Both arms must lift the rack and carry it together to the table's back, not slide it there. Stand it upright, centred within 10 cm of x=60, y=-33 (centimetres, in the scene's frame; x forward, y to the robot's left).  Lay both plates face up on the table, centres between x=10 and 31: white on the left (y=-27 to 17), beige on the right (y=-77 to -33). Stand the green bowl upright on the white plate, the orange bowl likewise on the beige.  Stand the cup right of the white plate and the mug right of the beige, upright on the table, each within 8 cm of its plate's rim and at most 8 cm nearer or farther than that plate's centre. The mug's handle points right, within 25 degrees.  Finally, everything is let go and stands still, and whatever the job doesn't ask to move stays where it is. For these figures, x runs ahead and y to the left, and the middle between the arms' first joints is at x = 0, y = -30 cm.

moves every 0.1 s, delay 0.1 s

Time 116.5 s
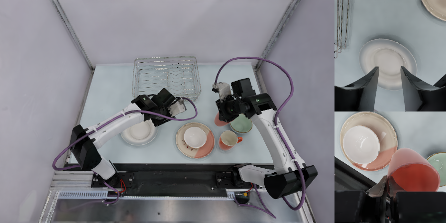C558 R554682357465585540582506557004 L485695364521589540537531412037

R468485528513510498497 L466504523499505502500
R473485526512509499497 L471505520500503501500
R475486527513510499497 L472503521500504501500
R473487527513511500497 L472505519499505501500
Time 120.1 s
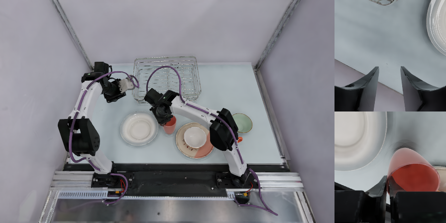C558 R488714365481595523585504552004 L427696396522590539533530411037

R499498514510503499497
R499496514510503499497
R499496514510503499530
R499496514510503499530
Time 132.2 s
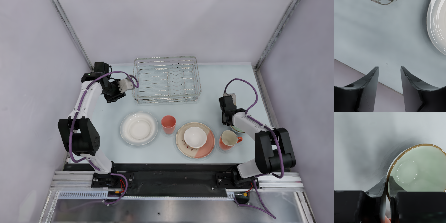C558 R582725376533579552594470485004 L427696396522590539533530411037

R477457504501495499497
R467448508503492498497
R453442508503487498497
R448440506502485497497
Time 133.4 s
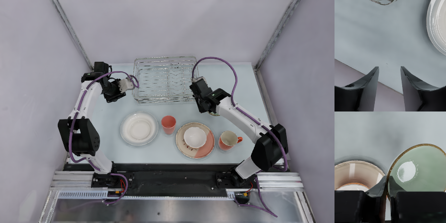C558 R542696380508579560594474523004 L427696396522590539533530411037

R461477497501488496497
R467479498502490496497
R467481497502490496497
R467483496502489496497
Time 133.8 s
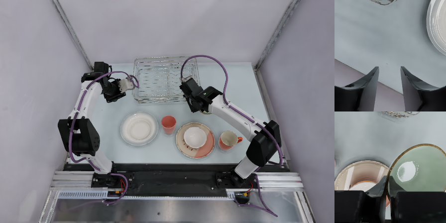C558 R530693380501580561591474532004 L427696396522590539533530411037

R461483495502487495497
R468483496502489496497
R466484495503489496497
R466485495503489496497
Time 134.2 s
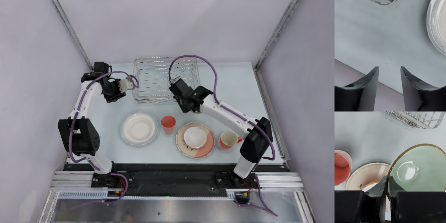C558 R518691378494580560587474542004 L427696396522590539533530411037

R459485495503487496497
R466486495503489497497
R466488494503488497497
R466488494503488497497
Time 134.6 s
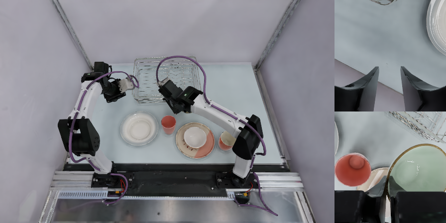C558 R507691377488580559581474552004 L427696396522590539533530411037

R458487494504487497497
R464488494504488497497
R464490492504488497497
R465490492503488497497
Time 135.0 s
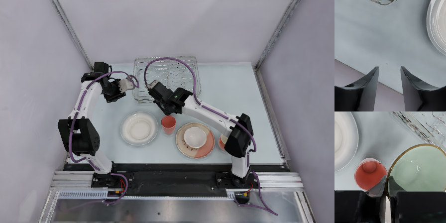C558 R495691375482580557575474561004 L427696396522590539533530411037

R458488494504486498497
R464489493504488499497
R465492490504487498497
R464493489504487498497
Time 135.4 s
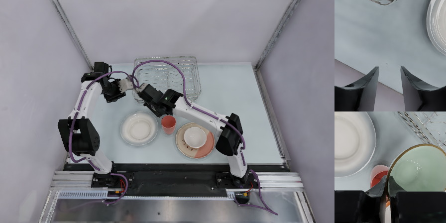C558 R484692373475580555568474569004 L427696396522590539533530411037

R456491491504486499497
R464491491504488499497
R465495487504487498497
R467498485504487498497
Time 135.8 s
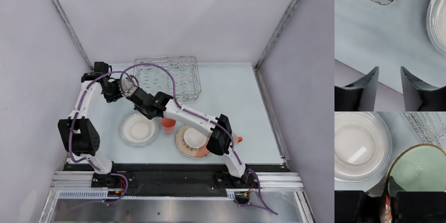C558 R472694371469580552559474576004 L427696396522590539533530411037

R461498485504486499497
R468496487504489499497
R471501483504488499497
R474506480504487499497
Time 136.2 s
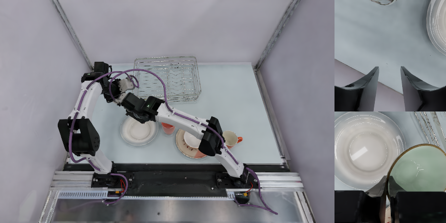C558 R461698366463580547549474583004 L427696396522590539533530411037

R476505481505488500497
R473514479505488500497
R472522477504488500497
R473522479504489501497
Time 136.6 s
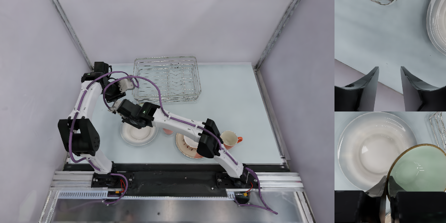C558 R456702361459580544541473587004 L427696396522590539533530411037

R476525484504491501497
R479523489505493502497
R484514495505495503497
R487512498505497503497
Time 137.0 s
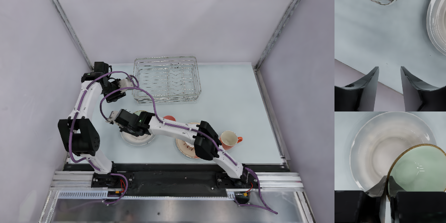C558 R452713356457581540534474590004 L427696396522590539533530411037

R488509499505498503497
R489508500505498503497
R490505499505498502497
R491504499505498502497
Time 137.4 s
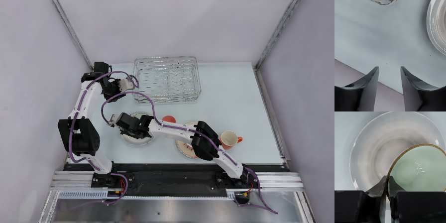C558 R451718356456581540533474591004 L427696396522590539533530411037

R491502499505498502497
R492503499505499502497
R492502498505499501497
R492499499505499501497
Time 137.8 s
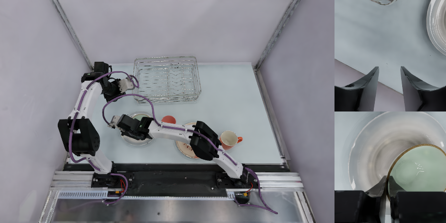C558 R451722356456580540533473591004 L427696396522590539533530411037

R492500498505499501497
R493502498504499501497
R494501498504499500497
R494499498504499500497
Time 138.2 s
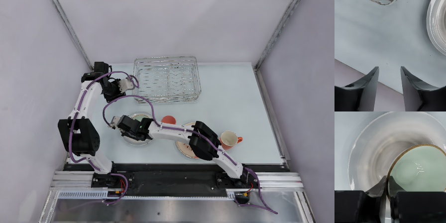C558 R450723356455580540533473590004 L427696396522590539533530411037

R494496498504499501497
R494496498504499501497
R494496498504499500497
R495496498504499500534
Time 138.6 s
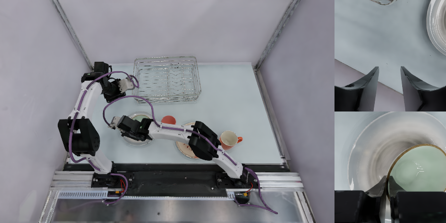C558 R450723356455580540533473590004 L427696396522590539533530411037

R495496498504499500534
R496496499503499500529
R499498500
R502499502
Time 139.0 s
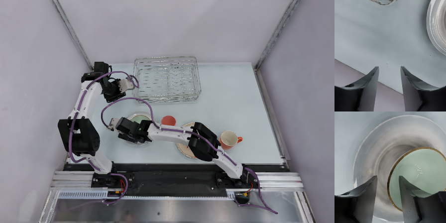C558 R448723355453578542532471590037 L427696396522590539533530411037

R502499503
R502499502
hold
hold
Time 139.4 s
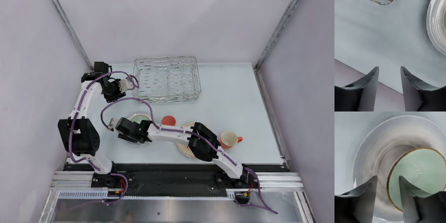C558 R448722355454578542532470590037 L427696396522590539533530411037

hold
R502501500
R502502499
R501502499
